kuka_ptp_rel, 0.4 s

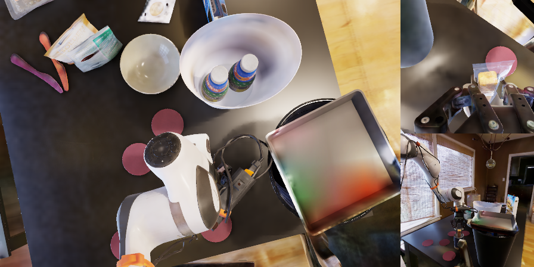R joints 1 12 -5 -130 -25 122 -34, 444 -103 149, -29 -36 -89, -75 66 -2, 28. Camera 519 -25 1153, 8 -3 -100, -2 -100 3

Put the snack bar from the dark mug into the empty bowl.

PTP_REL {A1 1.19, A2 -2.84, A3 0.70, A4 6.38, A5 3.20, A6 -6.60, A7 4.28}
GRIP(0.0)
